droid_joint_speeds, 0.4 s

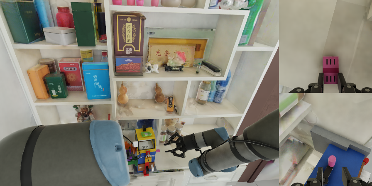R joints -75 -110 -135 14 134 102, 475 -122 124, 25 78 -58, -86 -9 -50, 34. L joints -85 -101 -131 -28 93 -10, 477 229 34, 20 6 -98, 27 -96 -1, 25. Camera -95 108 817, 86 -9 -50, -8 -100 3

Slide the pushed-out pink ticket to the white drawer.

[0.00, 0.00, 0.00, 0.00, 0.00, 0.00, 0.61, 0.00, -0.03, -0.01, 0.04, 0.00, 0.00, 1.00]
